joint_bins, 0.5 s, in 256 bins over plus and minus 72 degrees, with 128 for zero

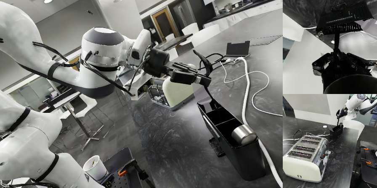R joints -18 -12 -2 -145 -84 161 90, 527 -190 232, 51 -53 -68, 62 77 -13, 13. Camera 311 -536 407, 13 94 -30, 84 -27 -47

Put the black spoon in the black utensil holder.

130 134 132 122 72 115 192 2
